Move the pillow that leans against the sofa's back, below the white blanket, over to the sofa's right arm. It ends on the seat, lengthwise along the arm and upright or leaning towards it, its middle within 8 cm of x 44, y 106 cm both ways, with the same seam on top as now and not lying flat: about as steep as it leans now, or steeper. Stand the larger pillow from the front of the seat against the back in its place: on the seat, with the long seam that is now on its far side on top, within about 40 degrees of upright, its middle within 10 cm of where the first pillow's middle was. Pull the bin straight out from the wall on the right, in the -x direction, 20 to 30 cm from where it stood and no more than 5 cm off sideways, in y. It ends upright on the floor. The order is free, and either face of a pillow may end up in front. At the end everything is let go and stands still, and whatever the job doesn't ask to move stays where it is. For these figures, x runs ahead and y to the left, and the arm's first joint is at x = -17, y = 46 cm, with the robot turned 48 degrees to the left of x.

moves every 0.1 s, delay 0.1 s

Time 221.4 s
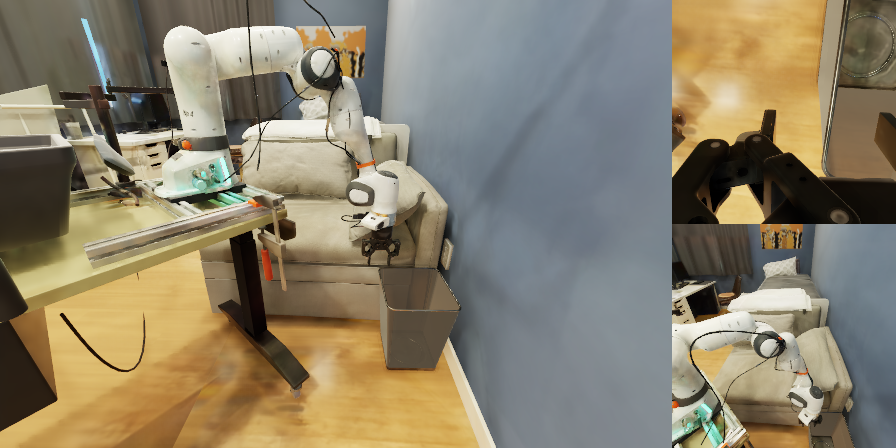C523 R540640467498600500600502502071e482479480

R506548500
R508543500
R509531500
R509528500
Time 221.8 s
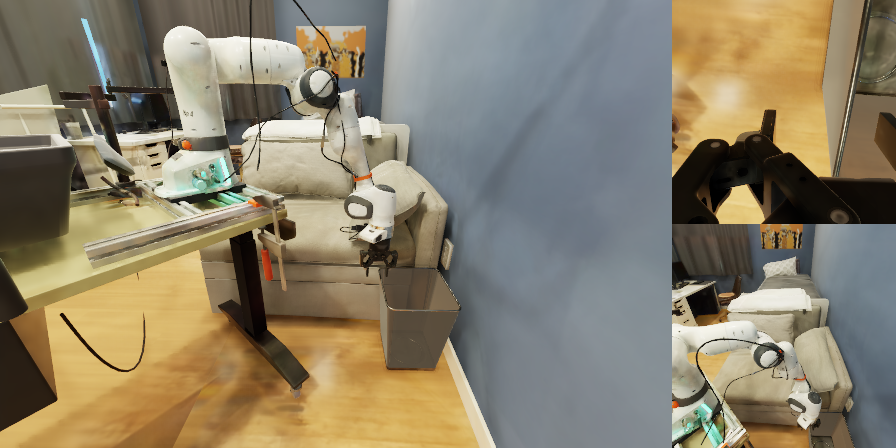C523 R540651467498600500600502503071e481491478

R508525499
R507524498
R506520497
R506519497e495522488
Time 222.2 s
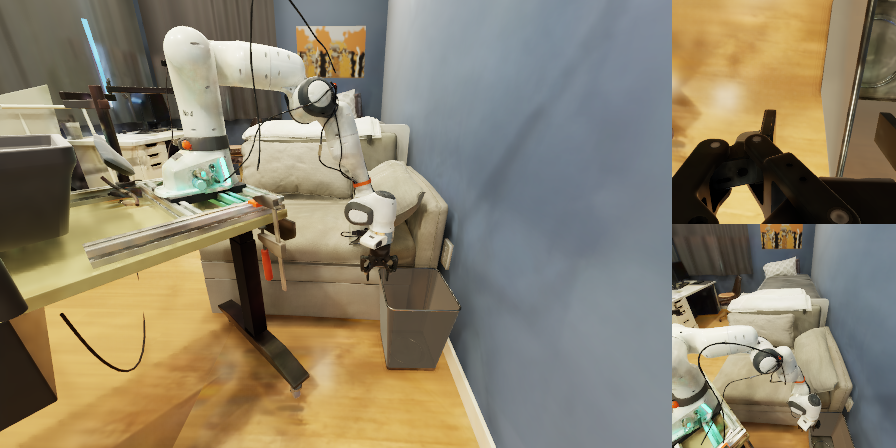C523 R540656467498600501600501503071e479497477

R505518498e495521488
R505518499
R505518500500502498500
R504519501
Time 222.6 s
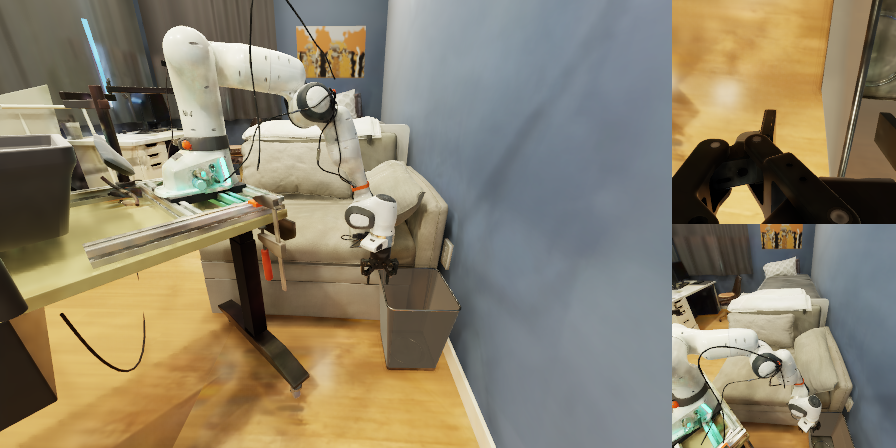C523 R541659466498600499600502504071e479500475

R503517502
R503514502501503498500
R505511501501503497500
R505508500501503497500
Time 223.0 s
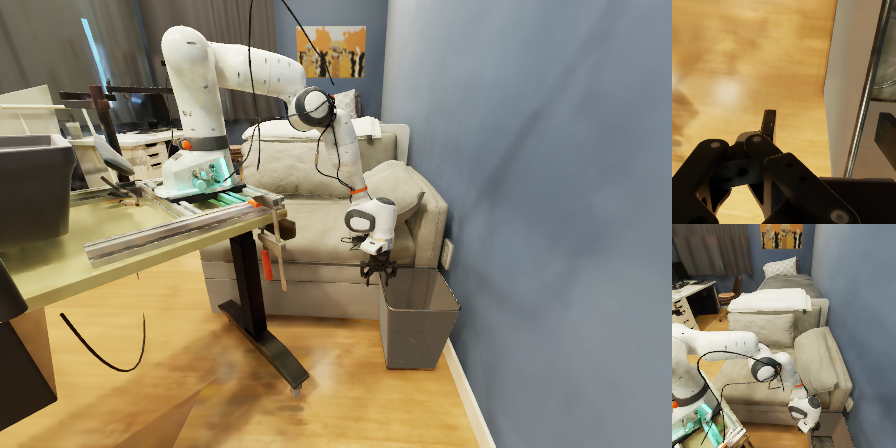C523 R540662466497600499600503504071e478503473

R505507501500503497500
R505507501500503497500
R504507501500502497500
R503506501
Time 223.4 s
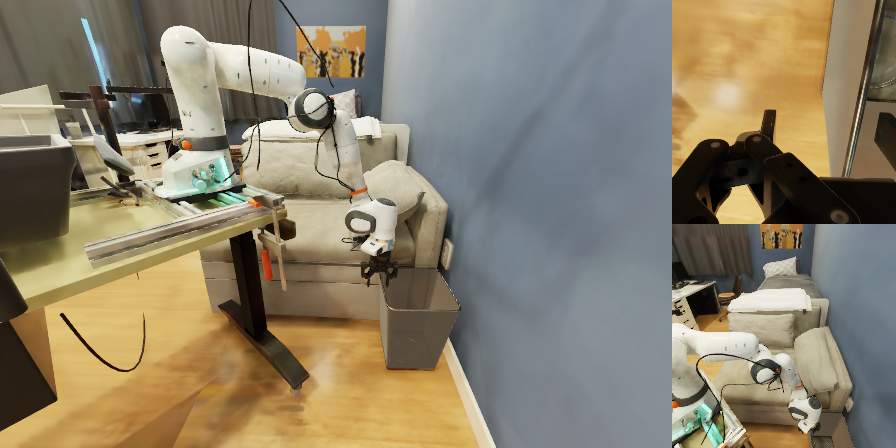C523 R541662467498600500600502503071e478503472

R501504499
R498504498
R495504497
R493504497
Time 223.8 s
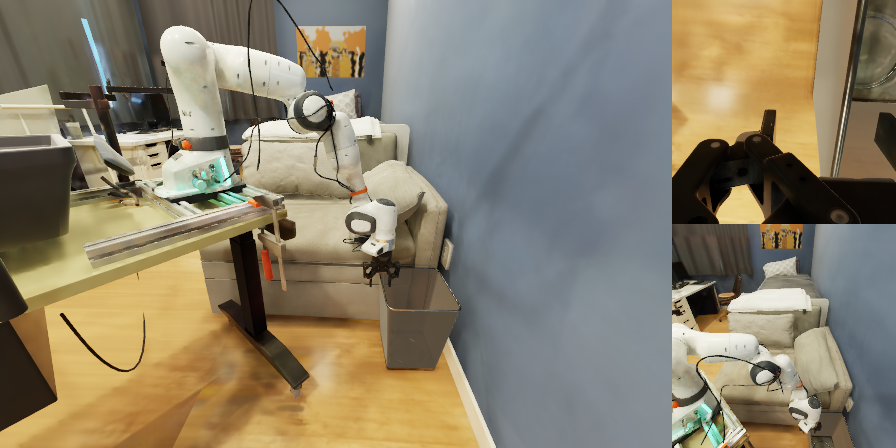C523 R544663467501600500600499502071e478505471

R492504498
R492504499
R494503499
R496501499
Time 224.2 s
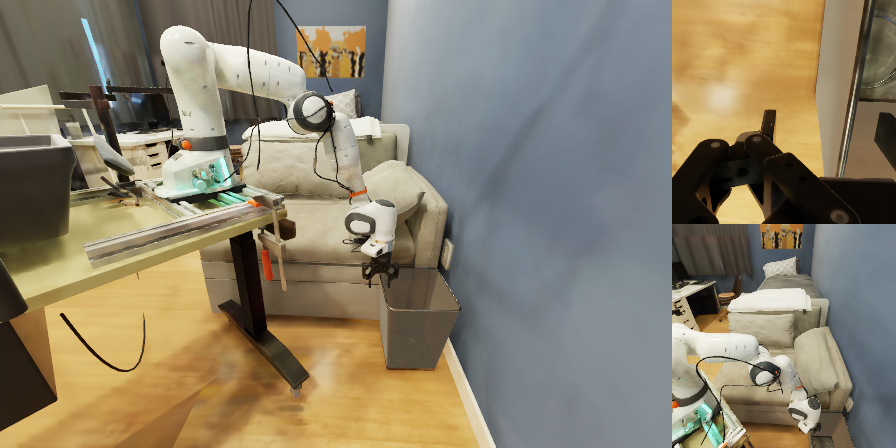C523 R543664467501600500600499502071e478505471

R498500499
hold
hold
R501498500
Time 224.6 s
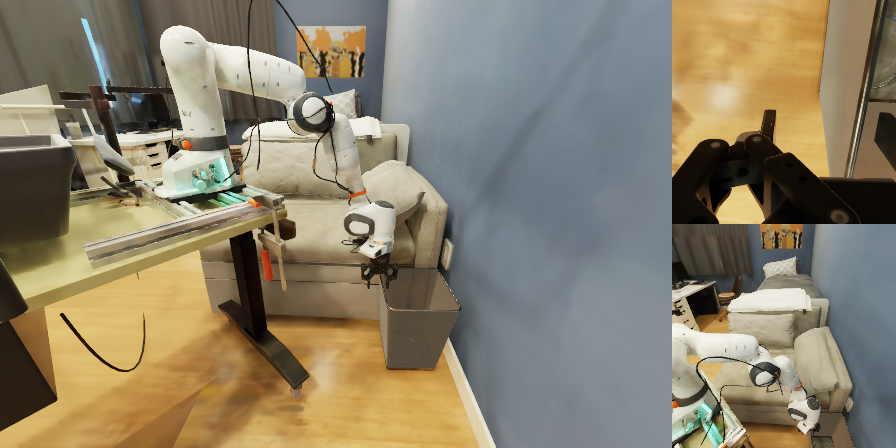C523 R541664466500600500600500502071e477506471

R502497501
R503496501
R504496501
R505495502
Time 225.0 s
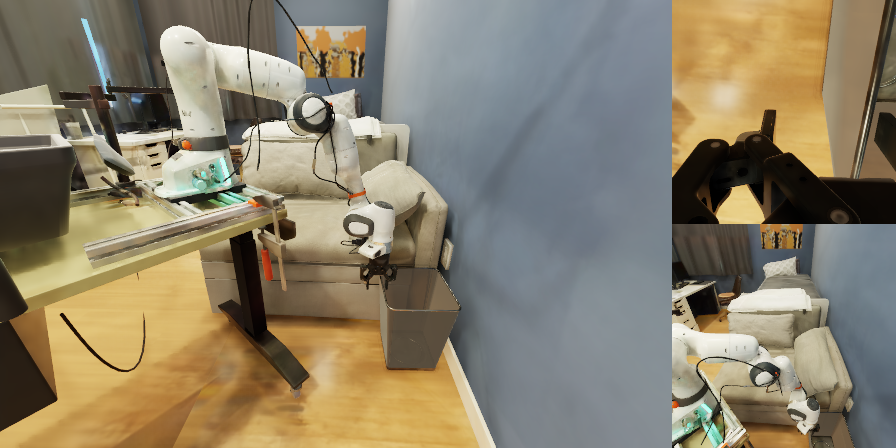C523 R540665466499600500600501502071e477506471

R506495502
R505495502
R505495502
R504496502500500500460
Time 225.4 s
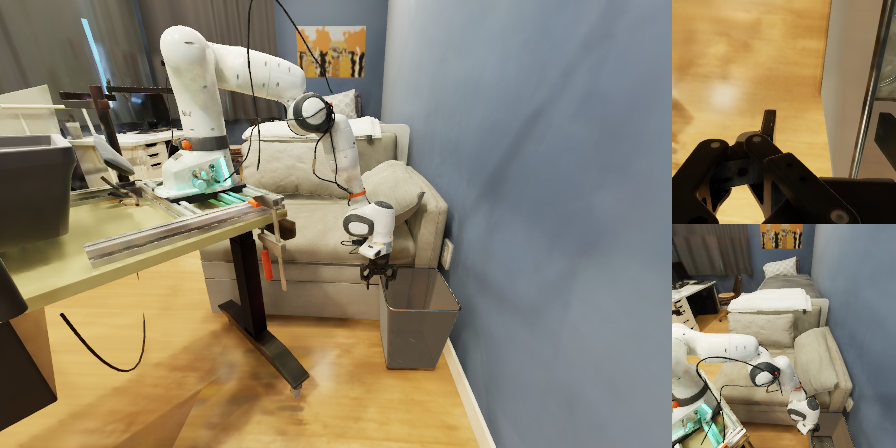C523 R541665466500600500600500502071e477506471

R503496502500500500460
R501498501500500500460
R499499500500500501460
R498500499500500501460
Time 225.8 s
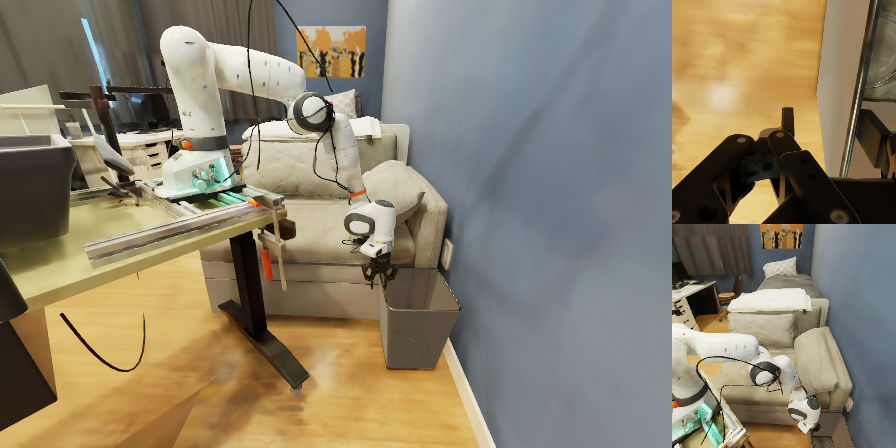C523 R542664467501600500600499502044e477505471

R498500499500500501461
R497501499500500501471
R496501499500500501480
R496501499500500501490
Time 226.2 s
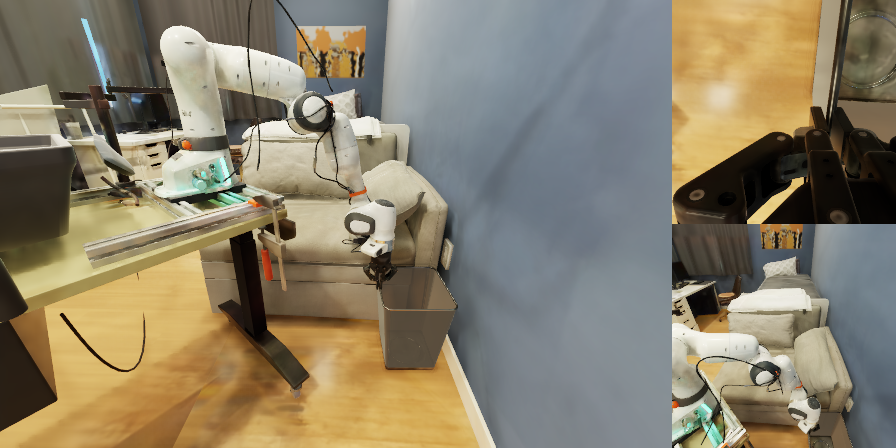C523 R543663467501600500600499502008e478505471

R496501499
R496501499
R496501499
R496501499
R496501499
R496501499
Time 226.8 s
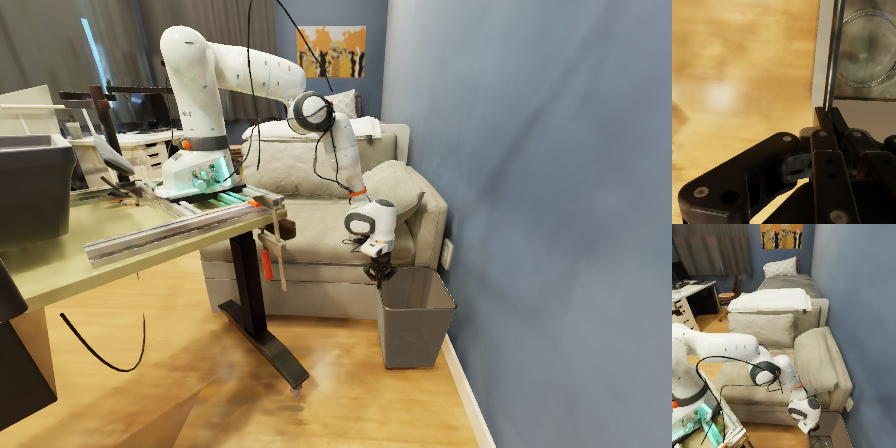C523 R543663467501600500600499502005e478505471

R497501499
R497501500
R498501500
R498501500
R498501500
R498501500
R498501500
R498501500
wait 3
R488500500
R476498500
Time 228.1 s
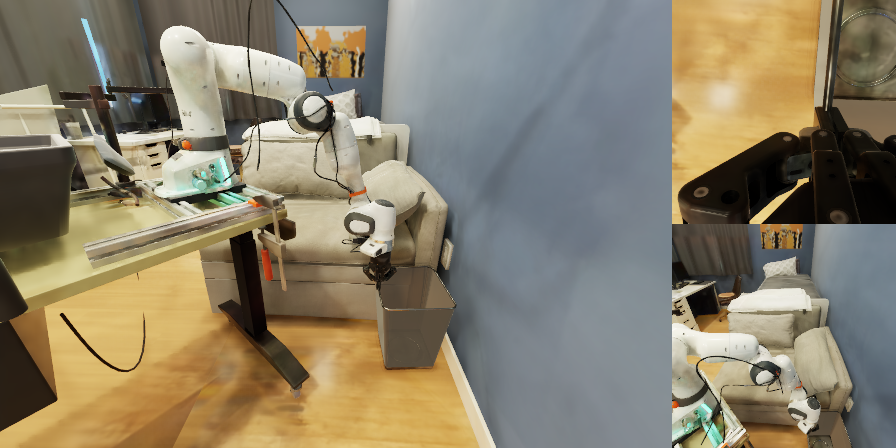C523 R542663467500600500600500502005e478504471

R463497501
R456496501
R468494502
R469492502
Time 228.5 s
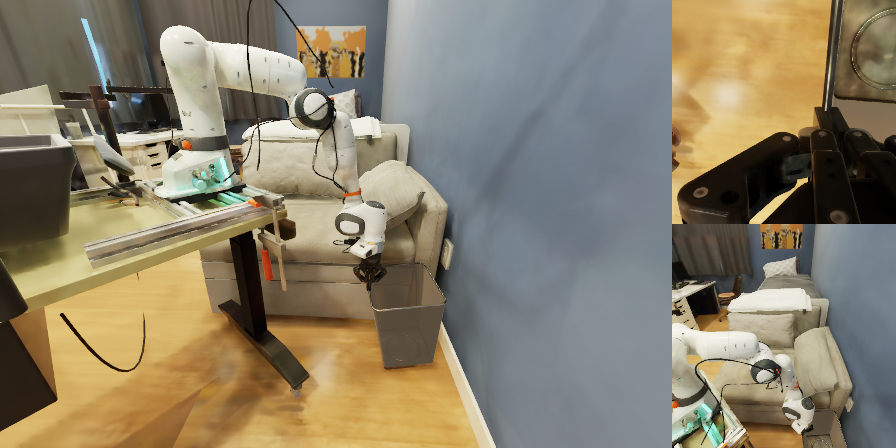C523 R531665466498600499600502502005e479502472

R469490503
R477489502
R474489502501501497495
R472488501500501497495
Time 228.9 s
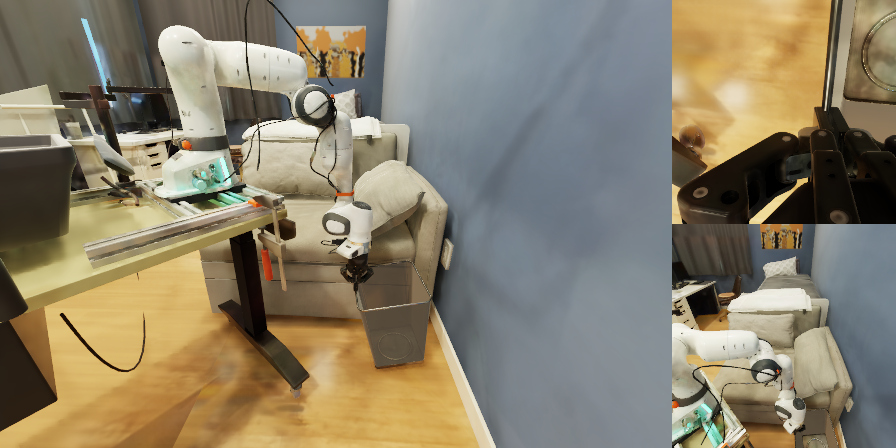C523 R518666467497600499600503503006e480499471

R479488501500501496495
R476489500500501496495
R473489499500501496495
R480489498500501496495
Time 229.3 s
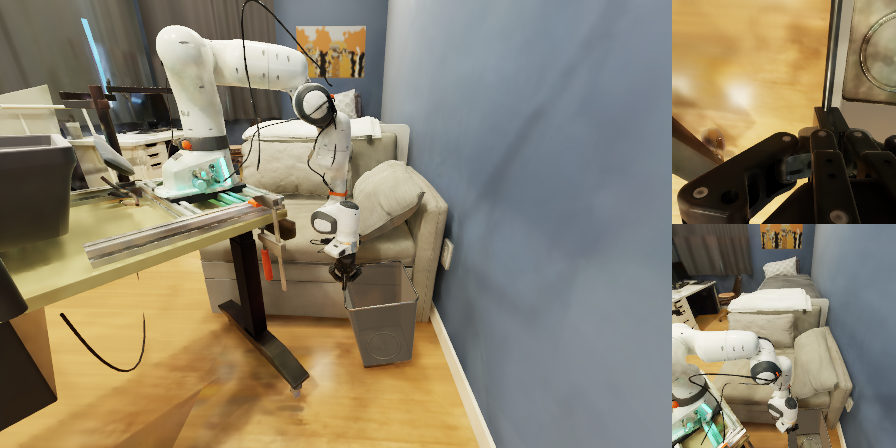C523 R507665468497600500600503503006e481497469

R479490497500501496495
R481490497500501496495
R483491497499501496495
R492492496499501496495
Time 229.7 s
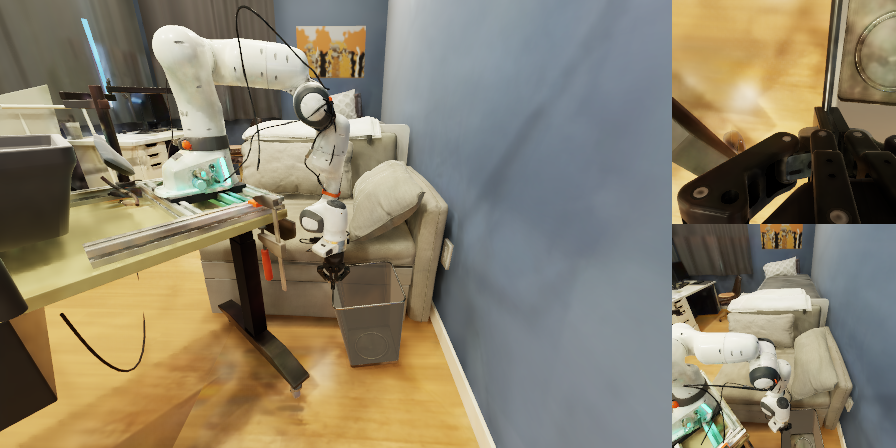C523 R496664468496600500600504502005e482496465

R496493496499501496496
R499494495499501495496
R500495495499501495496
R501496495499501495496
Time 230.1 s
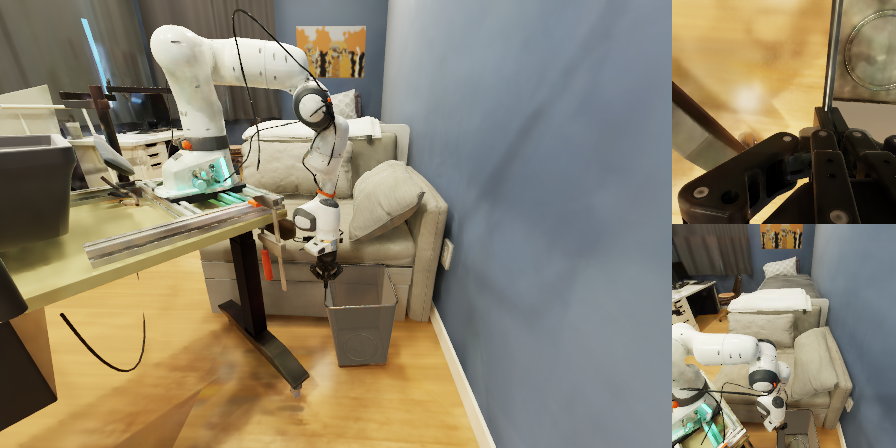C523 R490664469496600501600504502005e483496462

R503497495499501495496
R504498494499501495496
R504499494499501495496
R505499494499501495496e499503496
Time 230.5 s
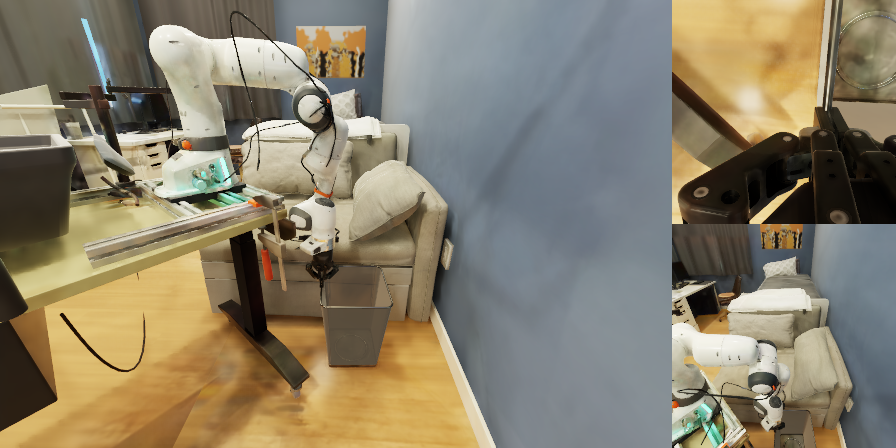C523 R486663469495600501600505502005e483496460

R507499494499501494496e499503497
R510499494498501494496
R512499493498502495496
R515499493498502495496
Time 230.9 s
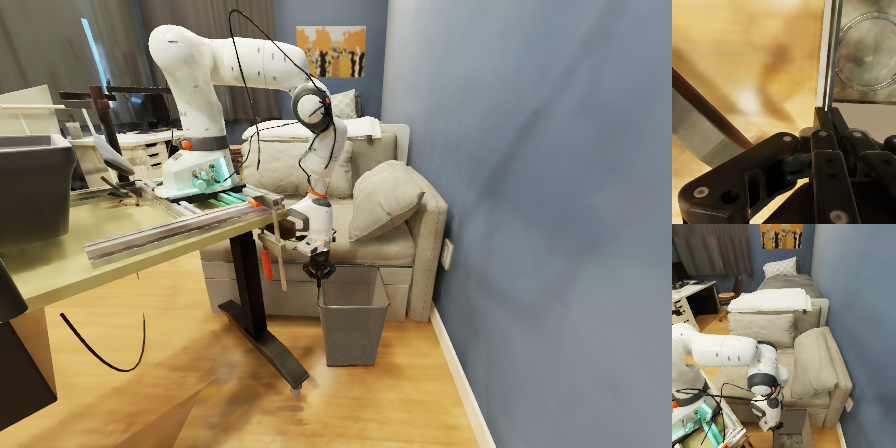C523 R483663469495600502600505504005e483496459

R516499493497502495496
R516499493497502495496
R516499493497502495496e499502501
R515499494498502495496e499502500
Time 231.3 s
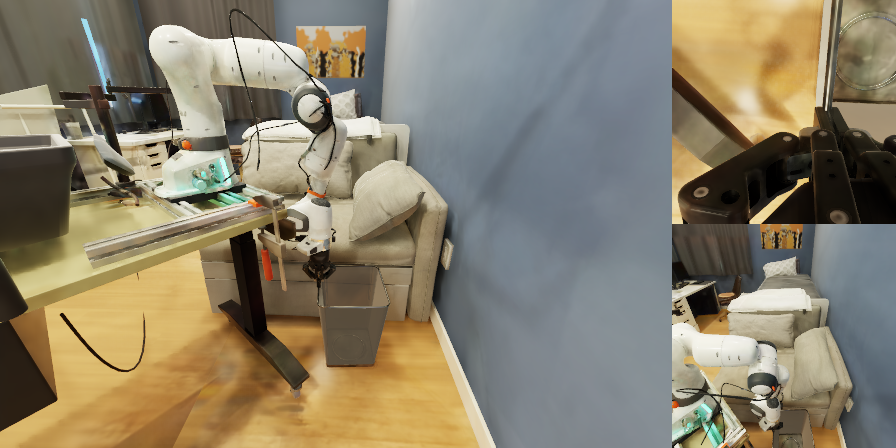C523 R483663469496600502600504503005e483496460

R512500495499502497496
R508501497
R505501499
R502501500
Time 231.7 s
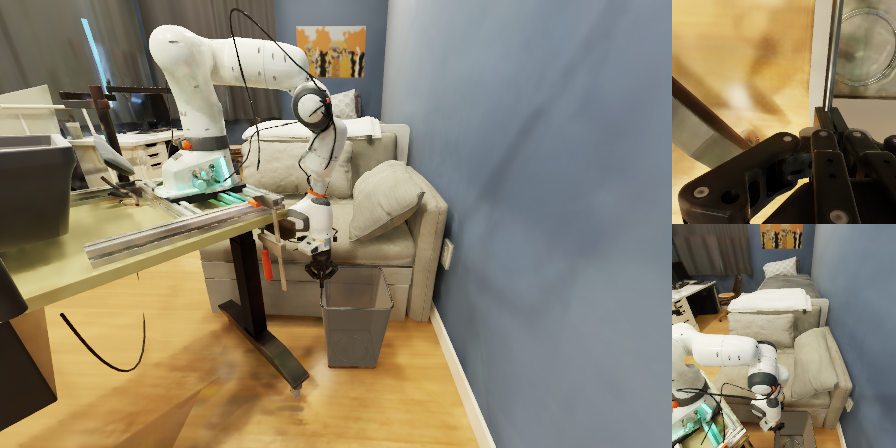C523 R487662468500600500600500502005e483496460

hold
hold
R499501501
hold
R499501501
R499501501
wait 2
R499501501
R499501501500500500536
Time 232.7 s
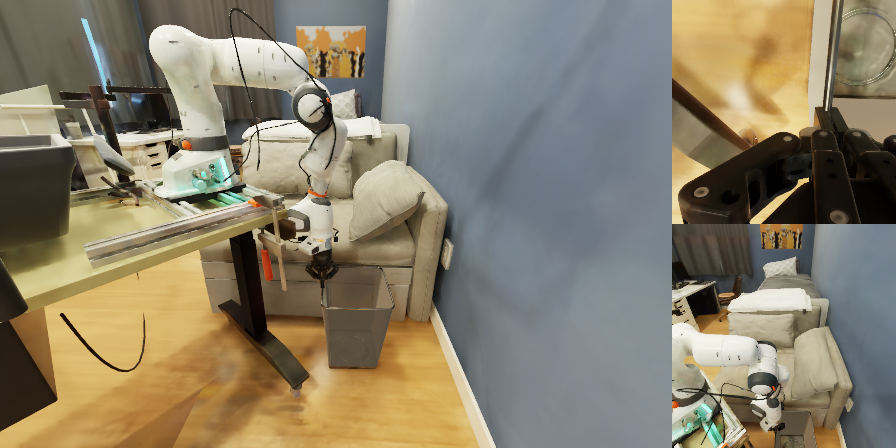C523 R487662467500600500600500501005e483496460

R499501501500500500536
R499501501500500500534
R499501501500500500525
R498501501500500500516
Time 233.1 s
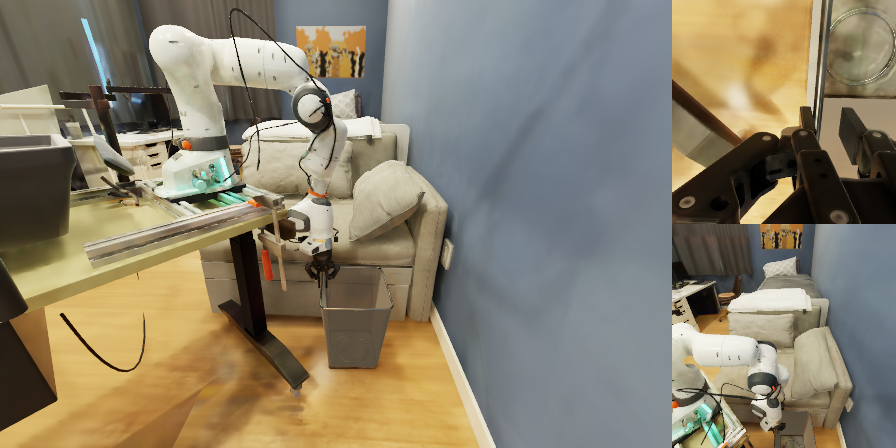C523 R488662467500600500600500501029e483497460

R497501501500500500507
R498500501
hold
hold
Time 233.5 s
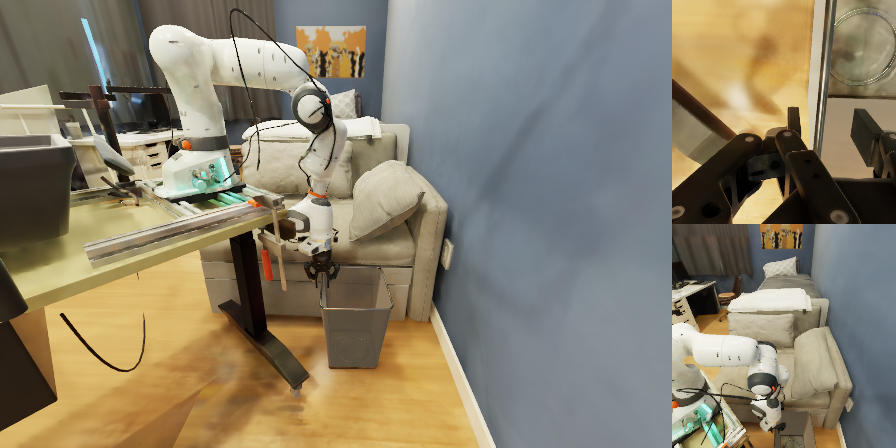C523 R487663467500600500600500501041e483497460

hold
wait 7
R500485500
R501469500
R510453504
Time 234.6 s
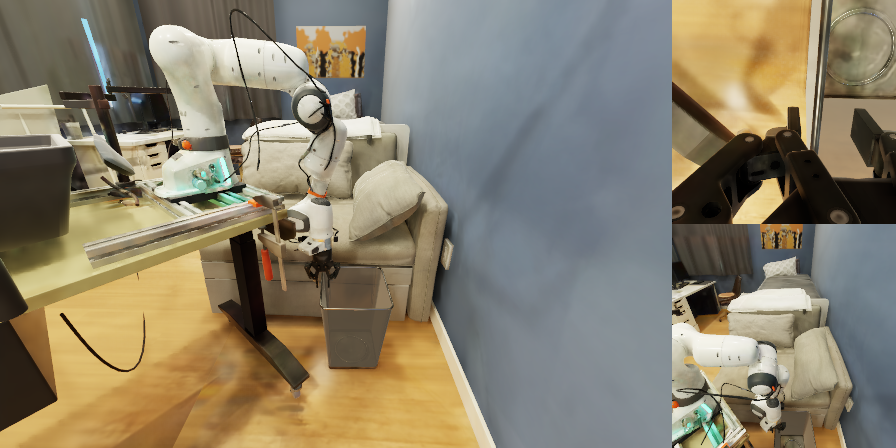C523 R488662468501600499600499501041e483496460

R518440509
R529431514
R534426518501498503500
R534426521501498505500
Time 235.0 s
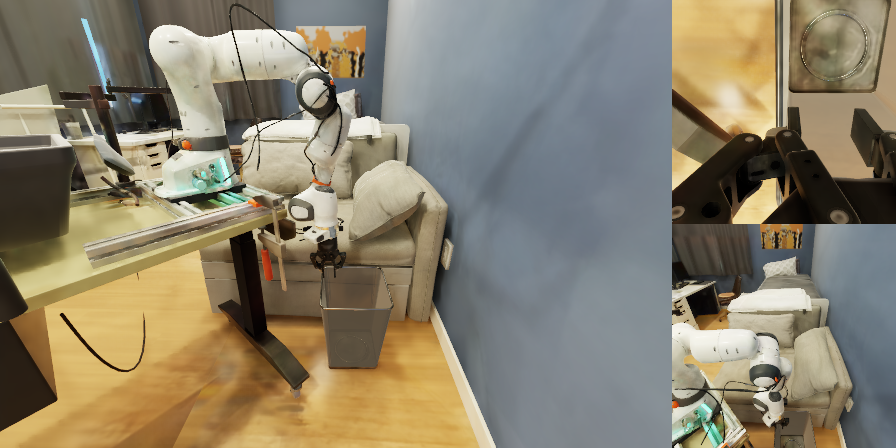C523 R496650470504600499600496500041e486485462

R533426523500498505500
R532427520499498505500
R532428519499498505500
R518446512499499505500
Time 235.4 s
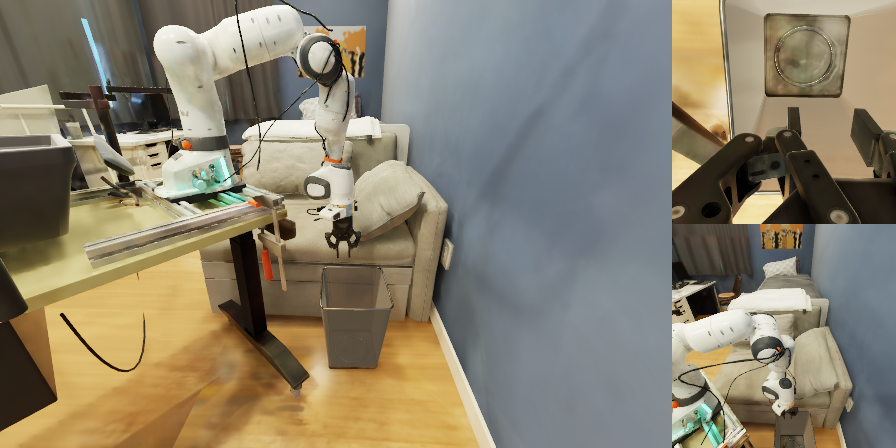C523 R508634477504600501600496501041e486467469

R505464505499500504500
R493480498499501504500
R488490494499501505500
R489494494499501504500
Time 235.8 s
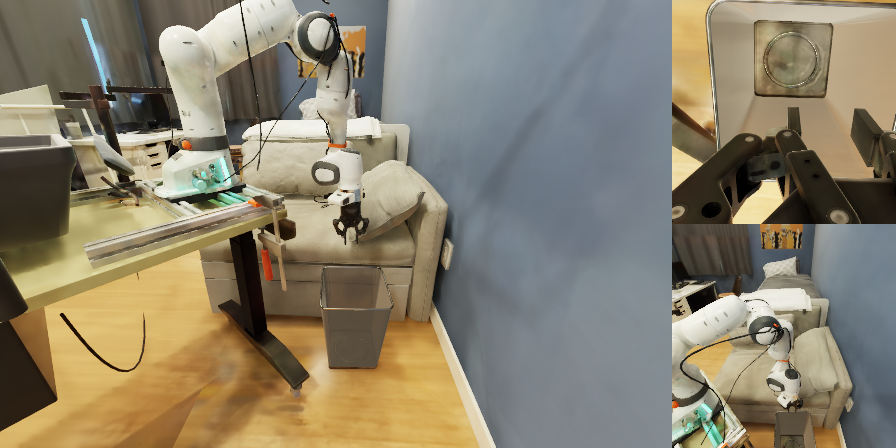C523 R515622481504600501600496503041e482455476

R492493496499501504500
R495492499
R498492502
R499494503
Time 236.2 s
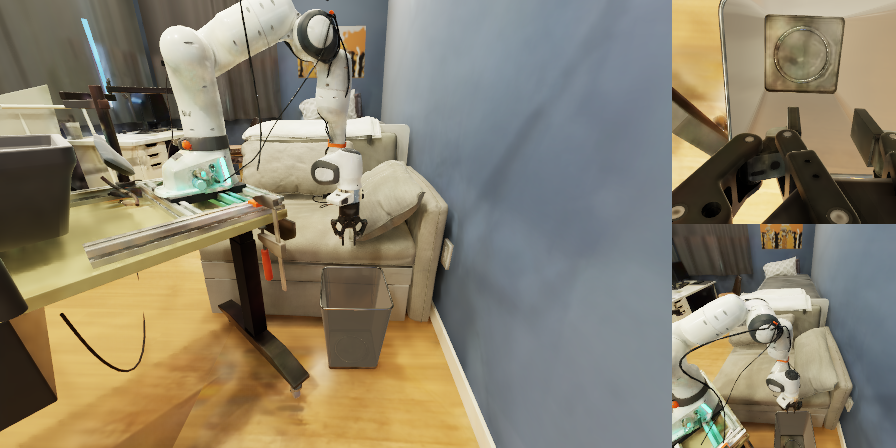C523 R512621479500600500600500502041e482454477

R499497502
hold
R500502498
R501503498
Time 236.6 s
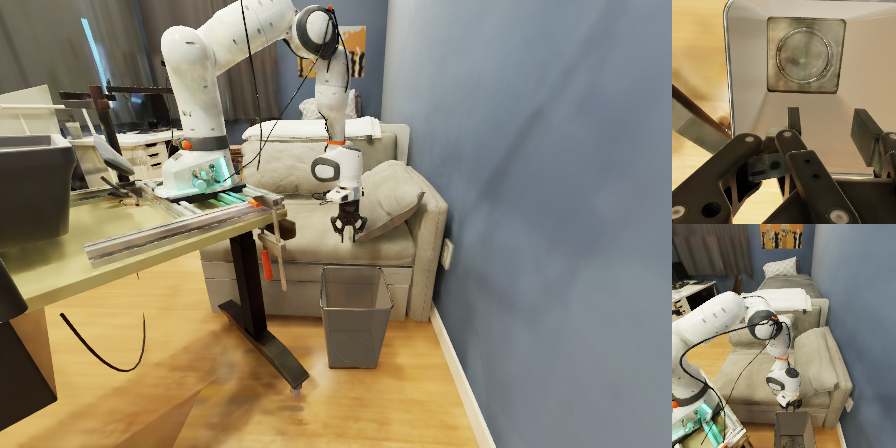C523 R512620480500600499600500502041e481452478

R501503499
R501503500
R501503501
R501502501
R501502501
R501502501
R501502501
R501502501
R501502501
R501502501
R501502501
R501502501
R502502501
R502502501
hold
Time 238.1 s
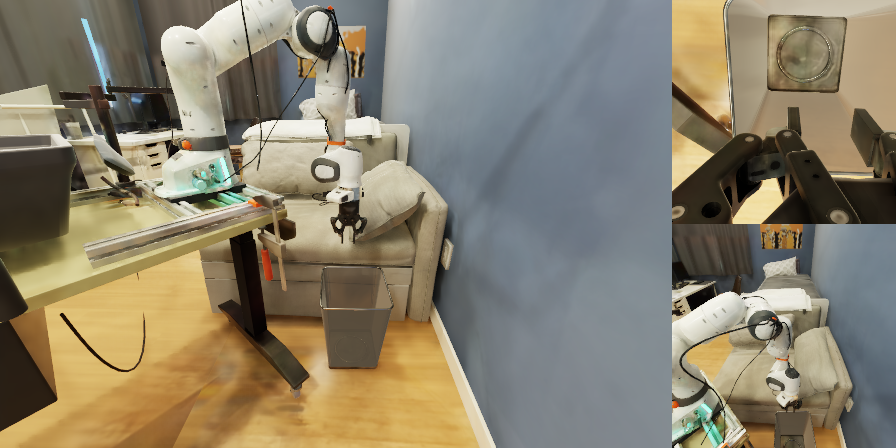C523 R512620480500600499600500502041e481452478

hold
hold
hold
hold
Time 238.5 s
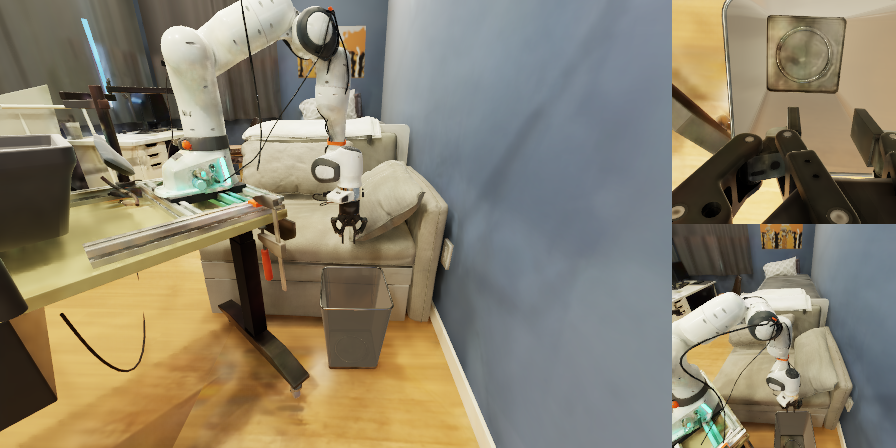C523 R512620480500600499600500502041e481453478

done
